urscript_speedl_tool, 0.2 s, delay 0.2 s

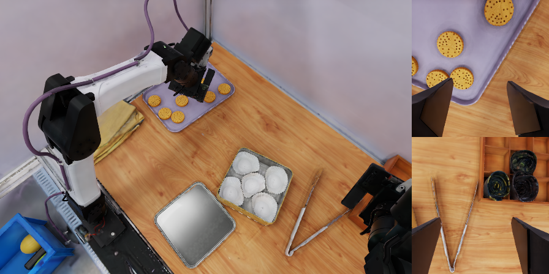R 361 490 82, 63 57 53, 73 -19 -66, 86. L -44 644 462, 18 88 44, 91 1 -41, 67. Camera 764, 0 90 43, 100 0 0

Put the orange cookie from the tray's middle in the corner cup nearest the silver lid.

speedl(in_tool([0.000, 0.000, 0.000, 0.00, 0.00, 0.00]), a=5) # right
rq_move(0) # right
speedl(in_tool([0.033, -0.065, 0.073, 0.04, -0.15, -0.11]), a=5) # left
rq_move(58) # left
